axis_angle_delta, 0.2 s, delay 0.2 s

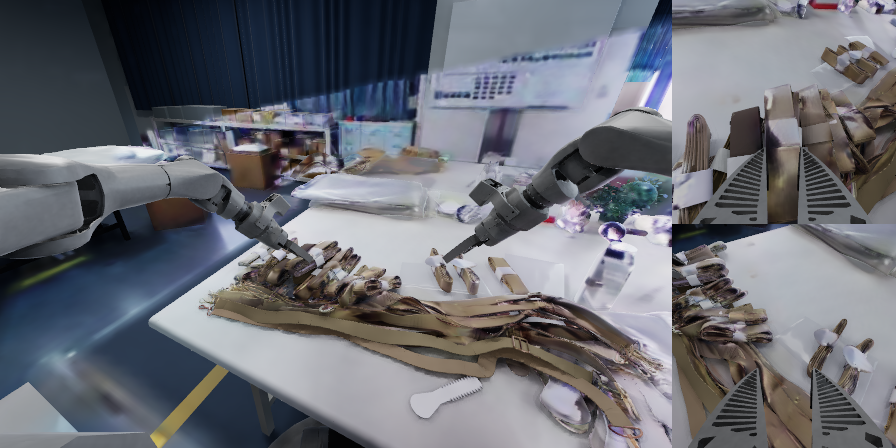R 368 -302 202, 45 30 -84, 55 -83 0, 65. L 461 122 137, 33 -55 -77, -73 -66 16, 40. Base. Camera -239 24 608, 89 0 -46, -1 -100 -1

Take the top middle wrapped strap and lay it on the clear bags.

right position: -2.3 3.8 0.9; rotation: -0.01 -0.02 1.00 10.0; gripper: 7.0
left rotation: -0.48 0.87 -0.13 0.1; gripper: 3.3
